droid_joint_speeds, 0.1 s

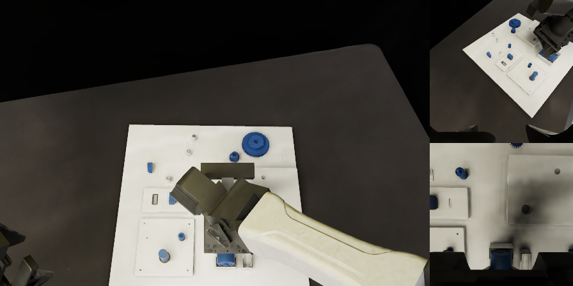R joints 37 104 72 -50 11 50, 265 -51 43, 22 -7 -97, -24 -97 1, 29. L joints 18 85 73 -66 45 71, 298 252 170, 38 -62 -69, -86 -52 0, 74. Camera 141 20 744, 44 -14 -89, -25 -97 3

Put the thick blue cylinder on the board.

[0.10, -0.08, -0.17, 0.19, 0.19, 0.08, 1.00, 0.00, 0.00, 0.00, 0.00, 0.00, 0.00, 0.00]
